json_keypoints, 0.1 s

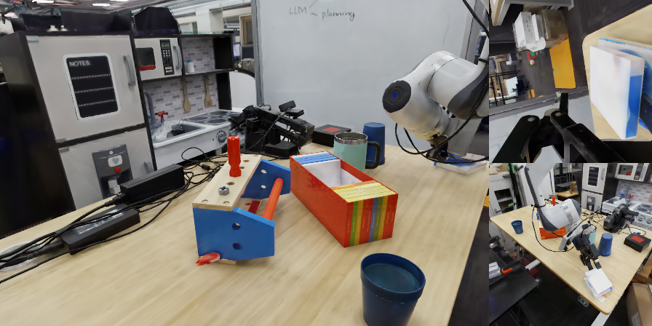R 383 -437 73, -30 -81 -50, 17 47 -87, 70. Camera 302 567 360, 61 -70 -36, -76 -64 -5
{"arm": {"points": [419.6, -339.6, 133.4, 375.5, -458.1, 112.4, 390.6, -415.9, 34.5]}}

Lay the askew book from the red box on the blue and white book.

{"arm": {"points": [422.7, -330.4, 130.1, 377.1, -453.2, 116.5, 395.8, -401.8, 22.8]}}
